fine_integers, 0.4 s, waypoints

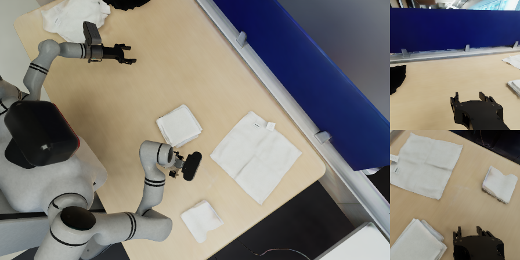R 278 -193 82, 10 -7 -99, -88 -48 -5, 50. L 420 333 141, 78 -20 -59, -26 -96 -2, 64. Camera 235 -344 1069, 19 23 -96, 77 -63 0
27812,-19277,8218,26890,-16011,1850,4993,41957,33339,14079,26829,-3715,13673,6420

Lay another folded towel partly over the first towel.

31533,-5259,8302,22729,-21674,566,5033,41957,33338,14079,26829,-3715,13673,6420
